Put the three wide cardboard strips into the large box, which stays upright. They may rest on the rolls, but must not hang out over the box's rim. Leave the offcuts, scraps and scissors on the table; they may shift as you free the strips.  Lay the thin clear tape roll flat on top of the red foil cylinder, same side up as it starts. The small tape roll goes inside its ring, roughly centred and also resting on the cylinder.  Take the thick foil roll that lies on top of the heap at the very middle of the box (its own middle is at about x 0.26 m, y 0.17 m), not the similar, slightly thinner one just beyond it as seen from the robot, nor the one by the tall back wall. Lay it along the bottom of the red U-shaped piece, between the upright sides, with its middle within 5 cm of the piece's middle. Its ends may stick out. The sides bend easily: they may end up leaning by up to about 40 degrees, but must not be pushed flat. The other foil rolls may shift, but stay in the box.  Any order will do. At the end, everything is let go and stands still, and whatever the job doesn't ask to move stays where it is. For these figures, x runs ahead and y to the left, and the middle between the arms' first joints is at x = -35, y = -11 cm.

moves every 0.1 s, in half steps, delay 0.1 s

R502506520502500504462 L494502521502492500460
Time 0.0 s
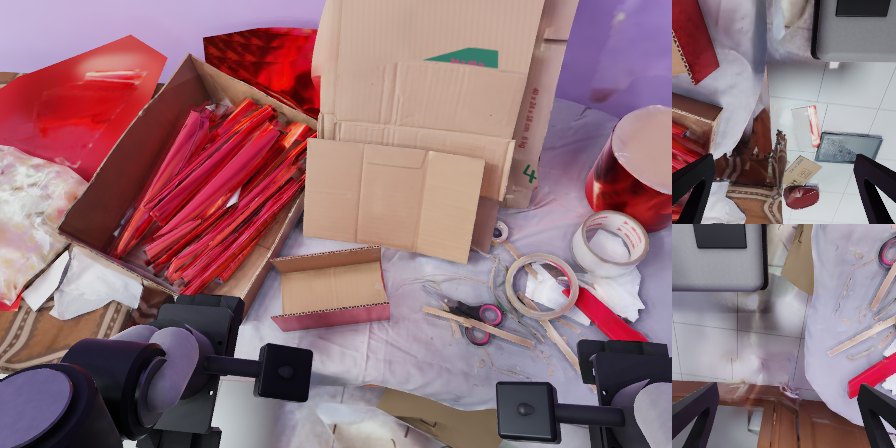C565 R550626252500600496510504599089e600538197 L459625265499600500491500400089e400538217

R504512540503502508462 L488504543506484497460
R508518558503504508477 L484506564508478497467
R502520560503504510500 L486510566508476495488
R495518551501502512500e492514525 L489510557506480495500
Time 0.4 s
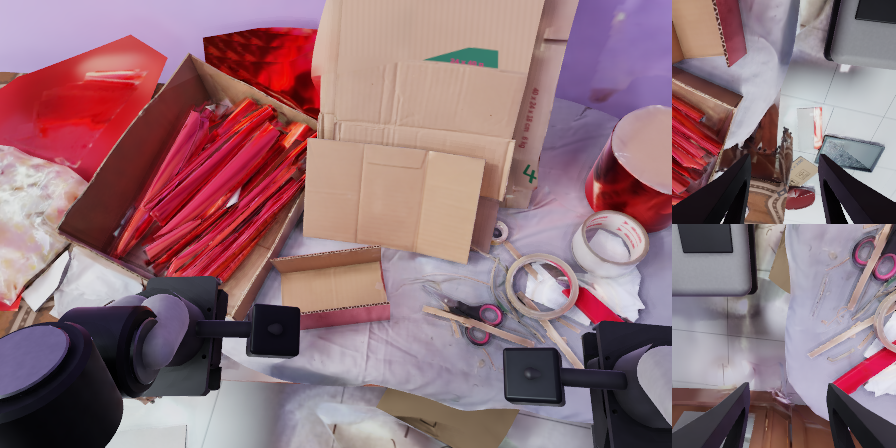C565 R552629262495600499511501599050e599541199 L455625276500600505505505400041e401540219

R499520552501502512500e492514525 L489510555506480497500e512514525
R502516564505502512500 L488512563508476497500e515520527
R500514566505502512500 L491502569510478497500
R498520560503502512500 L493502569510478495500
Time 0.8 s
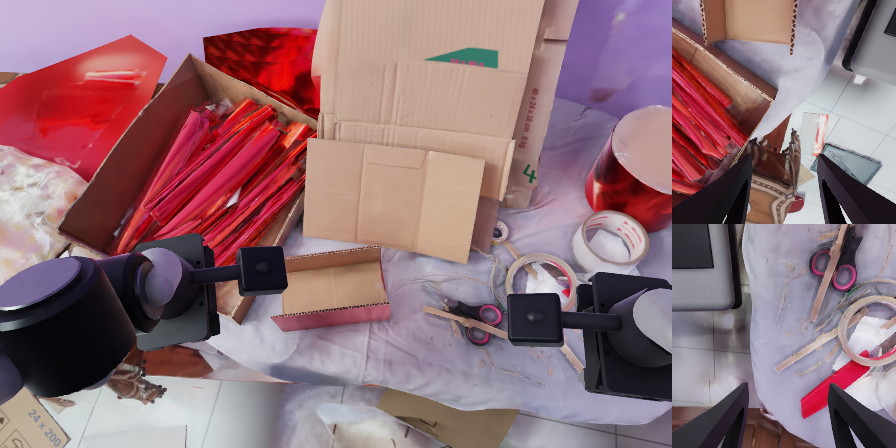C565 R553631275488599503512498599050e598545204 L452625289500599511520511403041e403545224

R496526559501502512500 L488512561508476495500
R496522559503502512500 L487514557506478495500
R496522559501502514500 L490510561506478495500
R498524560501502514500 L490510565508478495500
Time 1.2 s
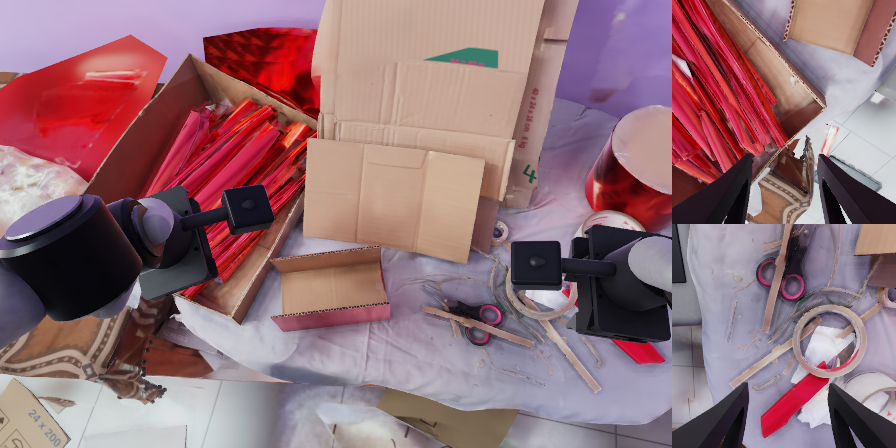C565 R554636288481598507514495599050e596552209 L448627302500599517536516408041e406550228

R498524558501502512500 L492510561508478495500
R491530555501502512500 L494514559508478495500
R490534559503502512500 L492518563508476495500
R491534553503502512500 L494520559506478495500
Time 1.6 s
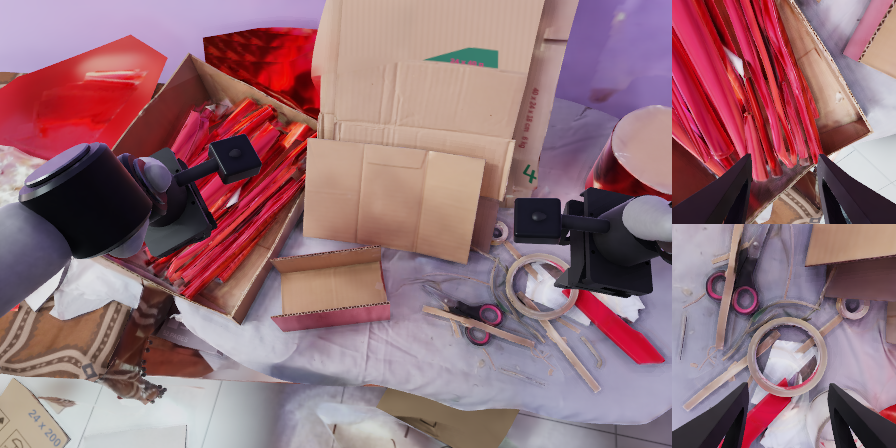C565 R554640302473596511517493598050e591560215 L445628315499597523552520417041e411557233

R484540548501500512500 L496526559506478495500
R484544548501500512500 L496530561508478495500
R482544544501502512500 L497530553508480497500
R482528524499500508500 L505524530504488498500
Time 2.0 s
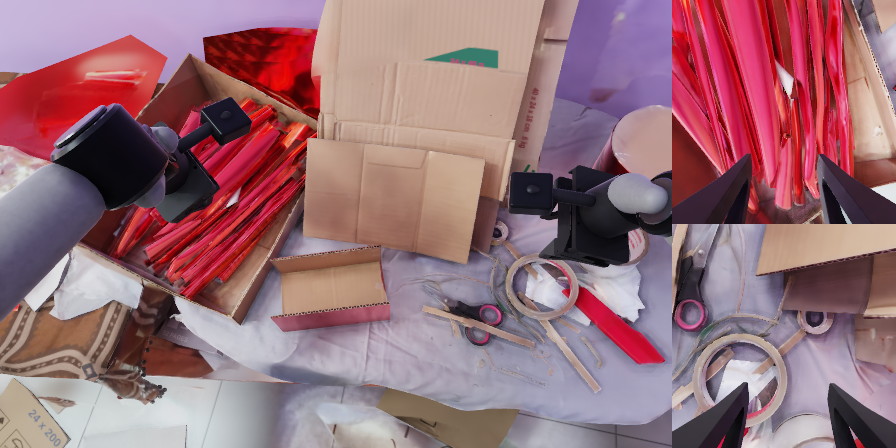C565 R554648313467593515519491598050e585568221 L442633327496596527565523427041e418563238

R481524514499500506500 L508522523502494498500
R488526517 L503522528504494498500
R490528517500500504500 L500522526504494498500
R487524511 L504520522
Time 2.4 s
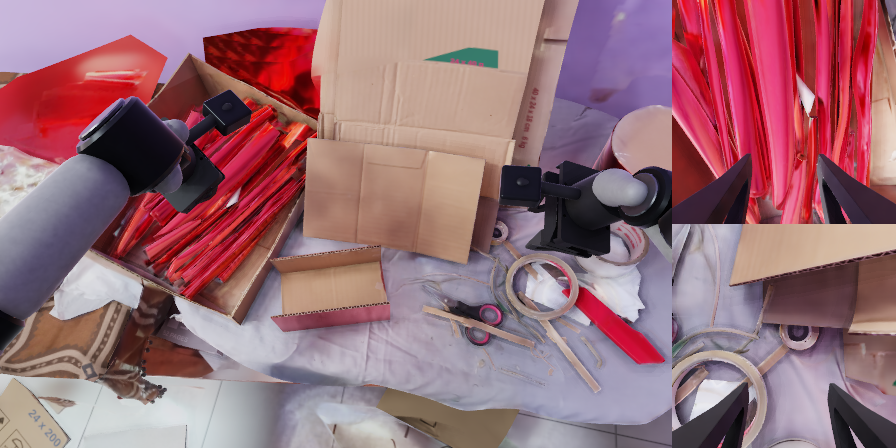C565 R552653316465592515519491598050e580572225 L441636332495596528569524431041e423567241

R489518509 L506518516502498498500
R491514509500500504500 L503512514
R492512505 L505510514502498498500
R494512503 L503510512
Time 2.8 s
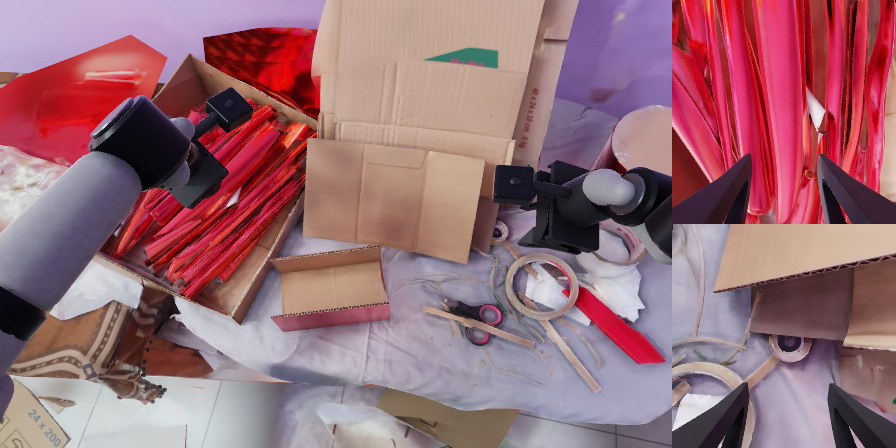C565 R551655318464592516519490598050e577574227 L441639334495596529570524432041e426568243

R494510505 L505508512
R493510507 L505508512502498498500
R492510505498502504500 L503506512
R492508501 L505504510
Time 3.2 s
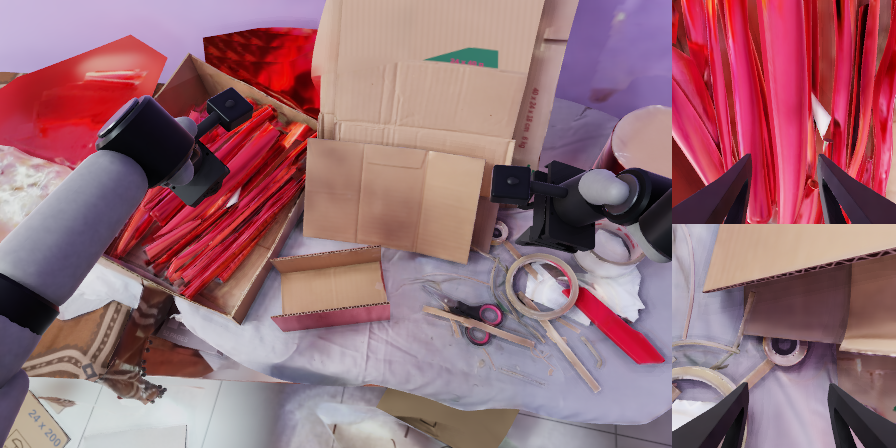C565 R550657320463591517519490598050e575575228 L441641336495596529571524433041e428569243

R496506498 L505502506
R498504496 L504500504
L504500504
L504500504
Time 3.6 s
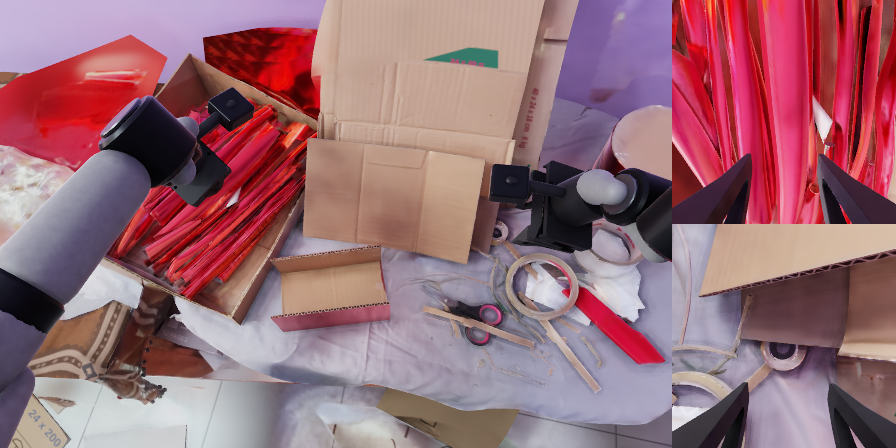C565 R550657320463591517520490598050e574576228 L441641336495596529571524433041e429569244

R498502496 L504500504
hold
hold
hold
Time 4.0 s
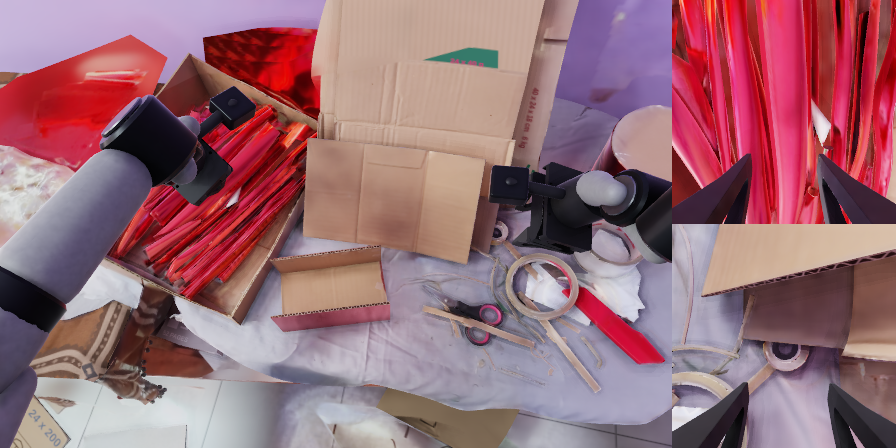C565 R550658320462591516519491598050e574576229 L442641336496596529571523433041e429570244

hold
R492508501498500500500 L502514500504496502500
R484516502496500500500 L506526497508492501500
R478524500 L509542493504492500500
R478522502496498500500 L511544493
R484520504 L510530501502496498500
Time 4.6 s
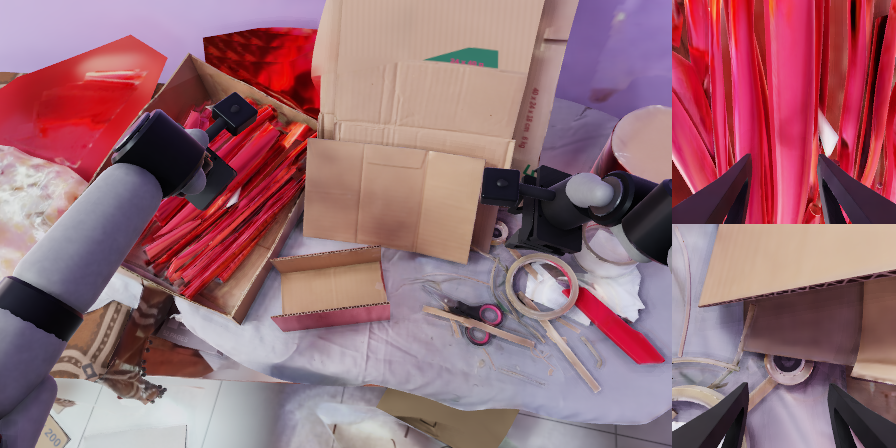C565 R547661320462592514520494598050e571577230 L442647337494594533574527438041e431574243

R488510503 L502512504
R488506503 L502516500
R494510503 L500518500
R496512502 L500516500
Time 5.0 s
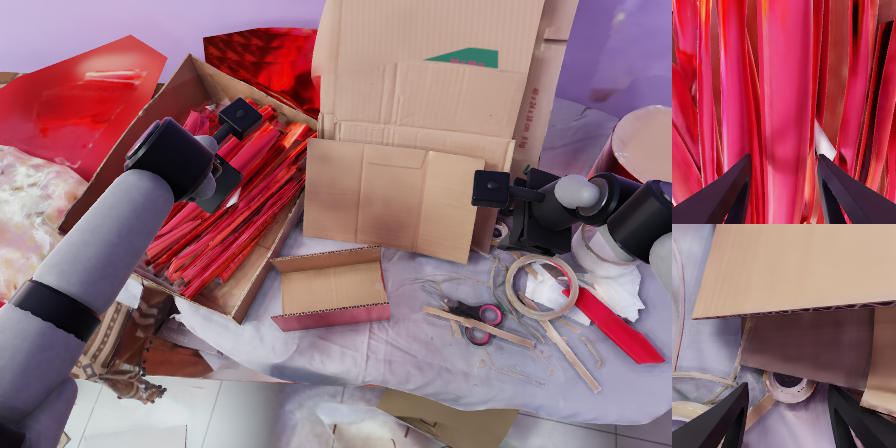C565 R546663321462592513520494598050e568578232 L442649338493594535574528439041e433575243

R494510503 L500514502
R492508505 L502514502
R492508505 L502512500
R494506503 L504508500
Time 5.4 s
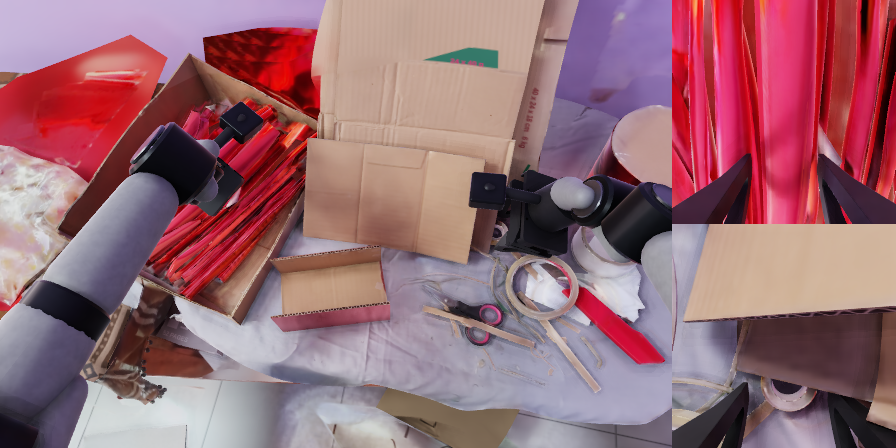C565 R545665321462592513520494598050e566578233 L442651339493594535575528439041e435576244

R496506502 L502506500
R498506502 L502508500
R498504500500500500475 L502506500498500500474
R496502500500498500475 L502502500498500500474
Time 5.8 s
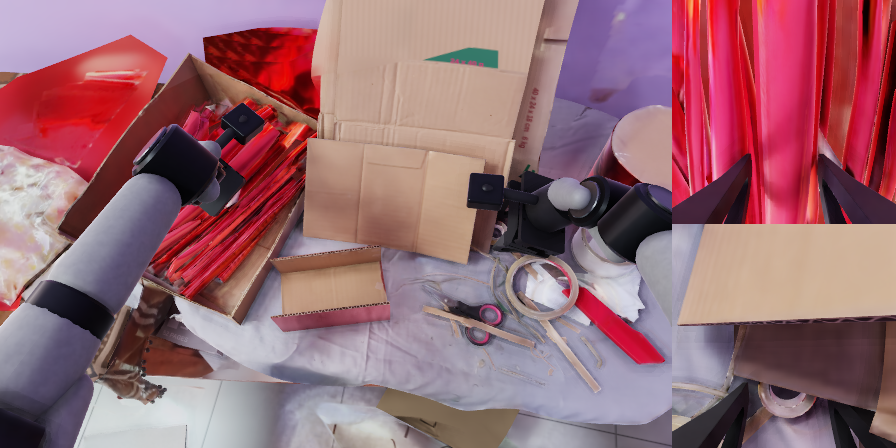C565 R545666321462592513520495598039e564578233 L442653339493594534575528440030e435576244

R498500502500500500487 L502500500500502500486
R500500500500500500492 L504498500500502498495
R500500500500500500492 L502500498500500498495
R500500502500500500492 L500500498500500500495
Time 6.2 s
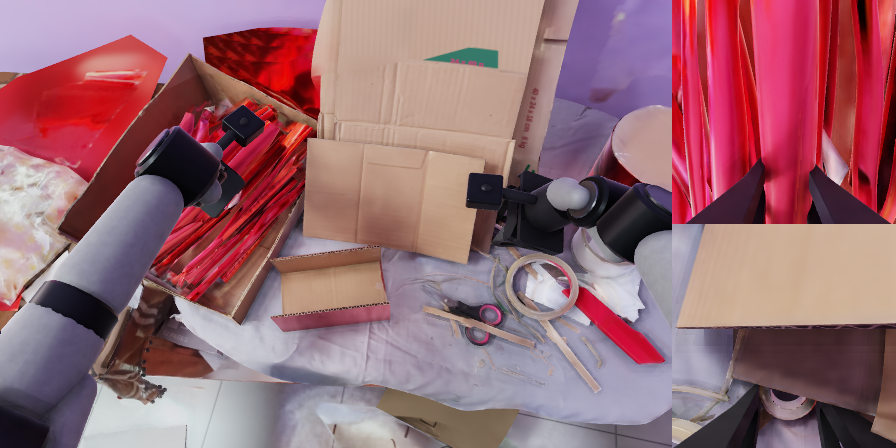C565 R545666321462591513519494598035e564578234 L442653339492594534574528439021e436576244

L498498500500500500505
hold
hold
hold
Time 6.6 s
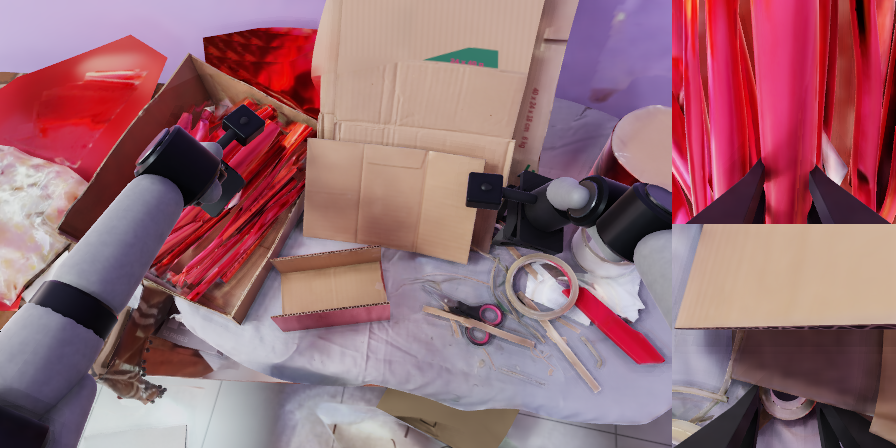C565 R545666322462591513520494598035e564578234 L442653339492594534574528439021e436576244

hold
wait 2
R508492495 L500492500
R515486491 L500482500
R523468490 L500464500
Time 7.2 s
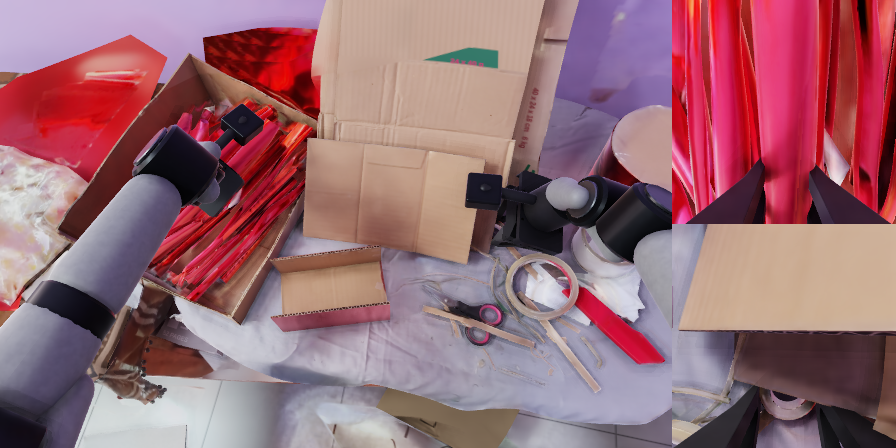C565 R544665321461591512519495598035e566578232 L441651339493594535575528440021e434575244

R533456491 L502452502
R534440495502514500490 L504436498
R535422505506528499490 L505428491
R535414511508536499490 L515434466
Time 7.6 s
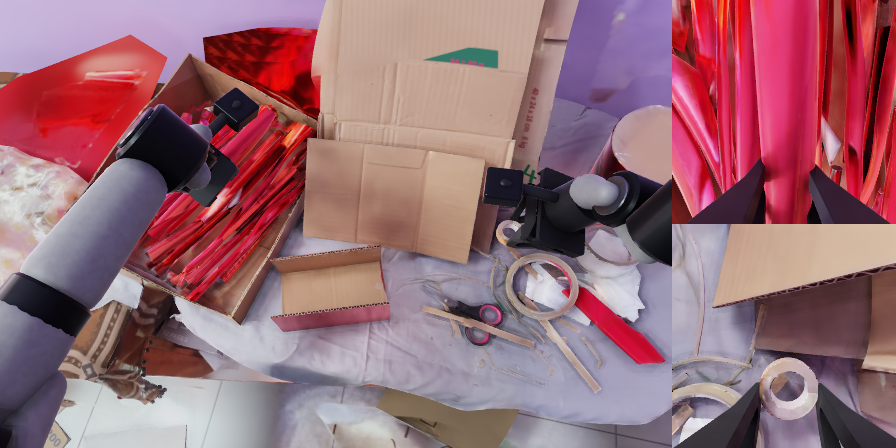C565 R549655318462591515528496596034e576575227 L443640338494594535575527439020e429573243

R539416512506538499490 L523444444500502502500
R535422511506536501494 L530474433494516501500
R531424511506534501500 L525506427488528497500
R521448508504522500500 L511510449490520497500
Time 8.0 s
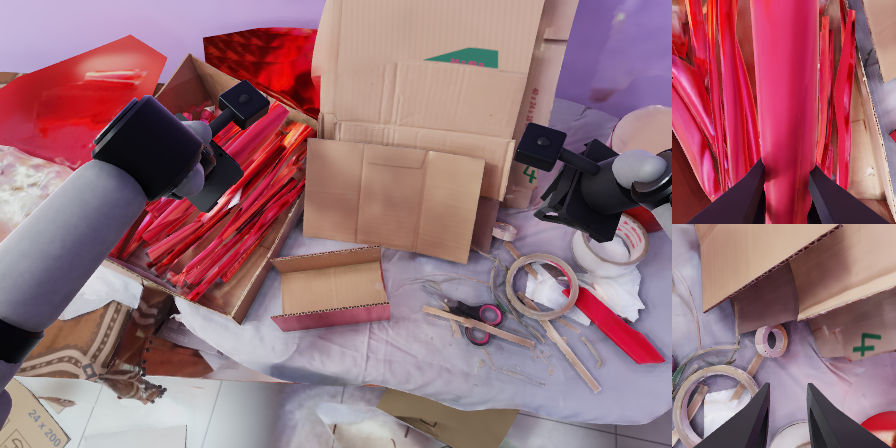C565 R555641319466590527552494585024e583569223 L450632325499595532568524431020e421570239

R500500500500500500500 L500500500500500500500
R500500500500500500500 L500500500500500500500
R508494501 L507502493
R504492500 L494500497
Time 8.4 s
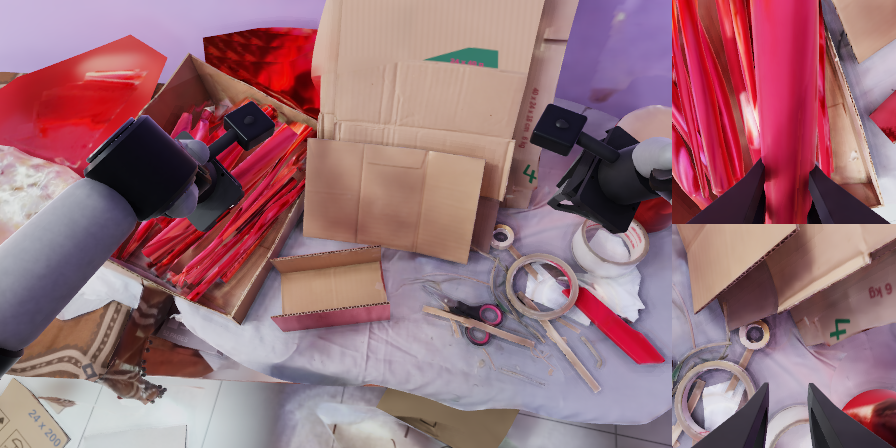C565 R558638320468590529555493583025e585568222 L449633323499595530567523429020e419569237

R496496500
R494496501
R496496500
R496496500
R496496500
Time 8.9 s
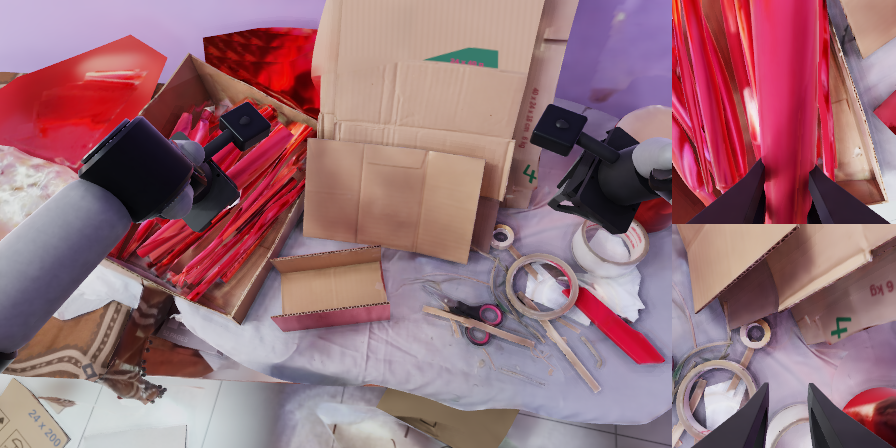C565 R557638320468590529554493584025e585568222 L449633323499595530567523429020e418569237

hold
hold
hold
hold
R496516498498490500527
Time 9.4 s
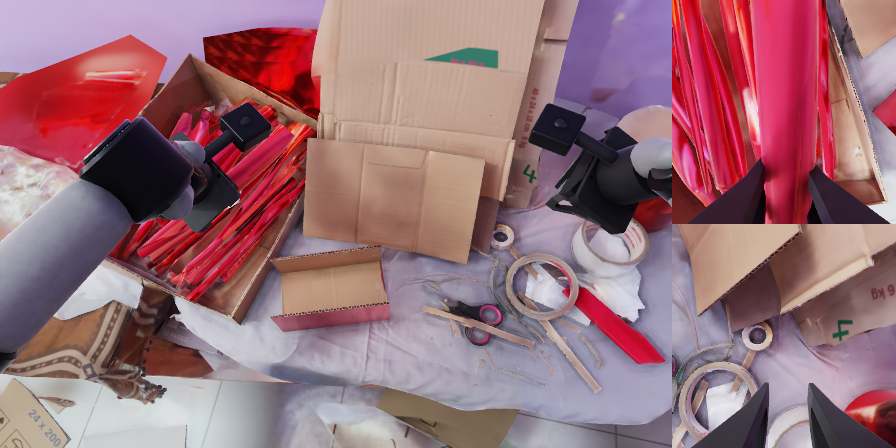C565 R557638320468590529554493584025e584568223 L449633323499595530567523429020e418569237

R488530497496480500527
R485546493492474499515
R475548492492470501500
R471544495494468501500
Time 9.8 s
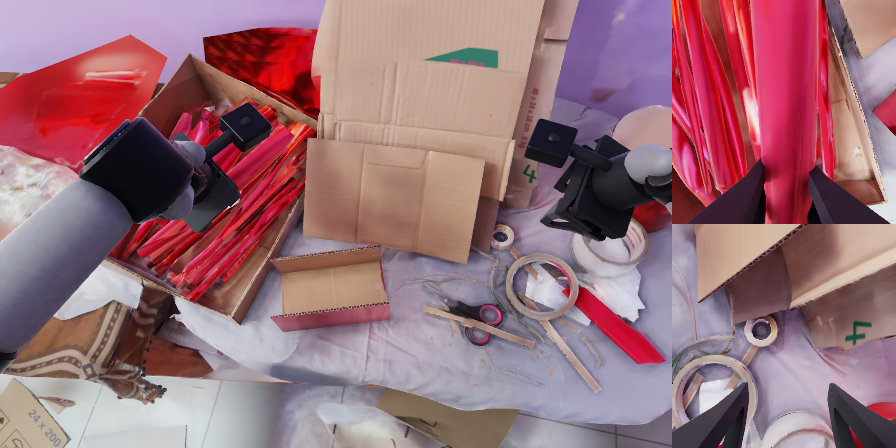C565 R556645320464591521541496591051e582570225 L449633323499595530567523429020e418569237

R477540494494472501500
R483528496494482501500
R486522497496490500500
R488520501498492500500
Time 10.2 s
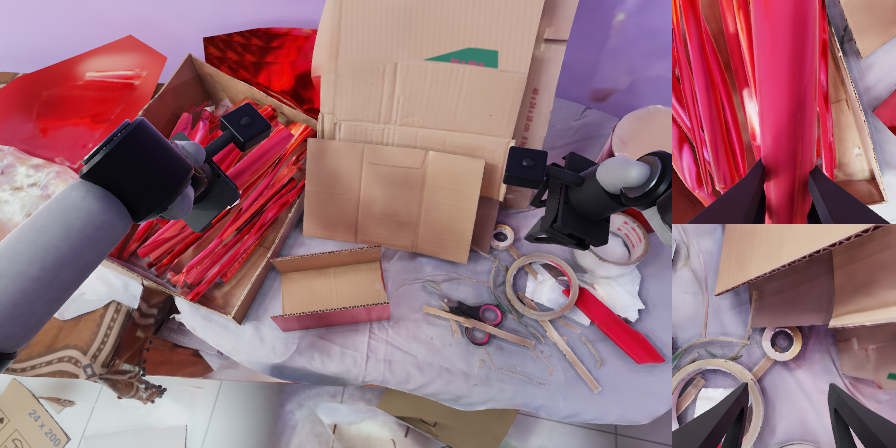C565 R552652319462592513528498596051e577572228 L449633323499595530567523429020e418569237

R490522497498494500500
R490518497
R491518495498496500500
R495516494
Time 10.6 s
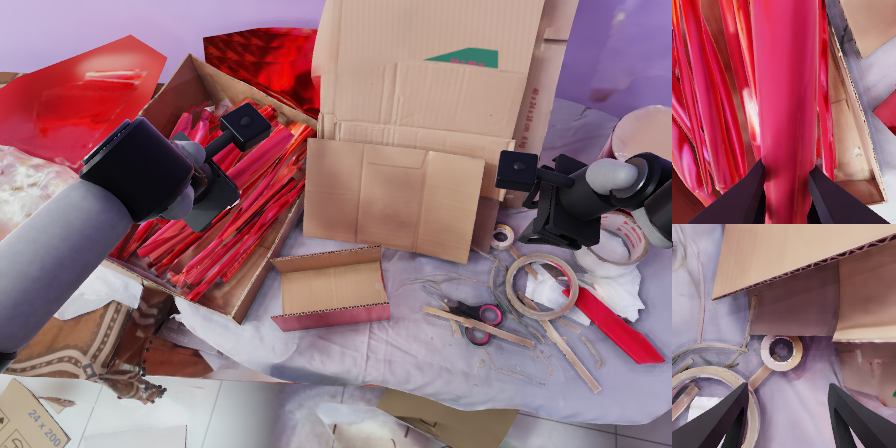C565 R551654319462592512525498597051e575573229 L449633323499595530567523429020e418569237

R496514496
R496514496498496500500
R494516497
R493514495
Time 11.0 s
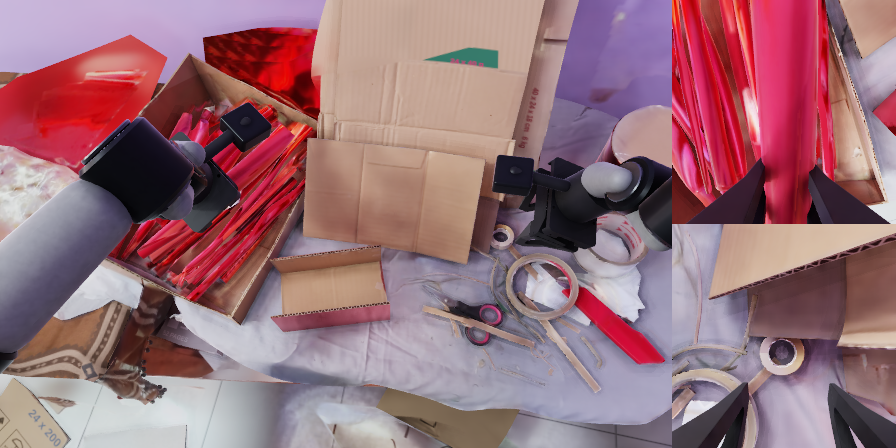C565 R550656319462592511524498597051e574574230 L449633323499595530567523429020e418569237

R495510494
R498506496
R500506496
R498504496
R500504496
R500504496
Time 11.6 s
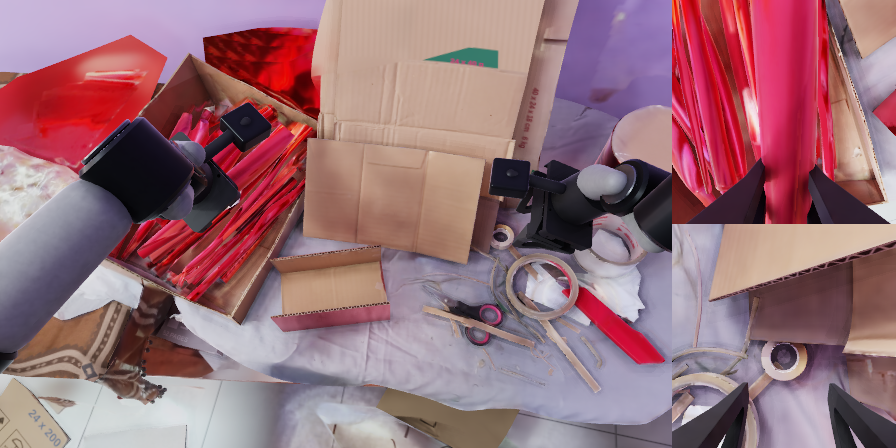C565 R550657319462592510524499597051e573574230 L449633323499595530567523429020e418569237

R500502498
hold
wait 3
R494510499500496500496
R490518499500494500500
